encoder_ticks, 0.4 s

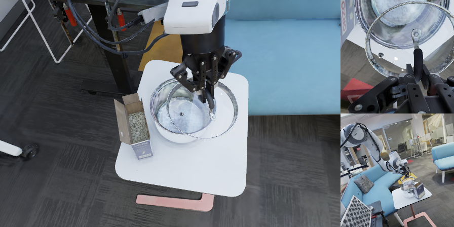R joints 29 38 5 -112 -16 170 13, 569 407 207, 30 19 -94, -56 83 -1, 13. Camera 817 361 591, -45 -5 -89, -11 99 0
2383,2485,2106,779,1871,3980,2193,13

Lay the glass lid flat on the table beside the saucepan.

2353,2597,2167,986,1881,3870,2110,0
